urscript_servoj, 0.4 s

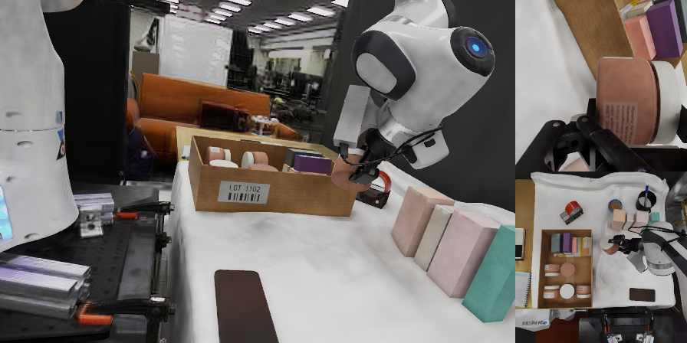R joints -8 26 6 -118 67 133 -28, 611 107 192, 19 71 -68, 40 57 72, 70. Camera 183 -450 347, 31 90 -31, 95 -27 19
servoj([-0.1470, 0.4505, 0.1044, -2.0605, 1.1663, 2.3153, -0.4908])
rq_move(53)

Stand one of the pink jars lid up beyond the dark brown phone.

servoj([-0.3196, 0.9569, 0.1078, -1.4376, 1.0147, 1.8440, -0.7959])
rq_move(170)
